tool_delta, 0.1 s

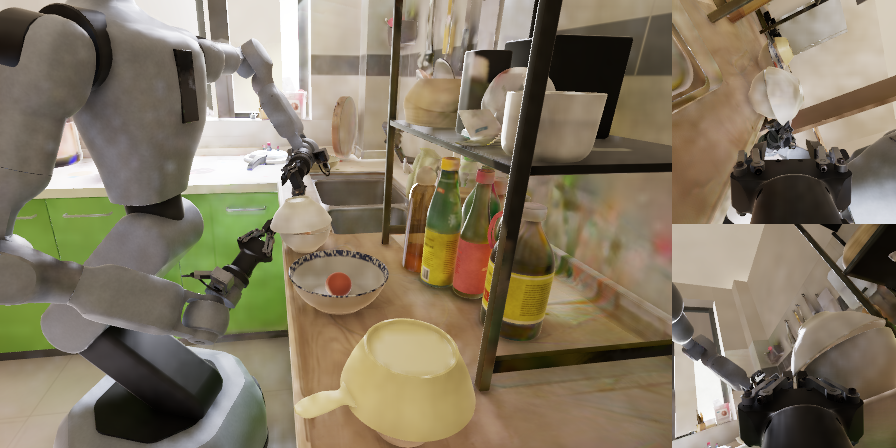R -138 326 909, 46 -53 71, 89 34 -32, 5. L -130 305 1049, -10 20 -97, -36 -92 -15, 59. Camera 392, 0 35 94, 100 -1 0

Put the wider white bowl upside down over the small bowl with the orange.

R494506496499500500495 L500500500500500500501
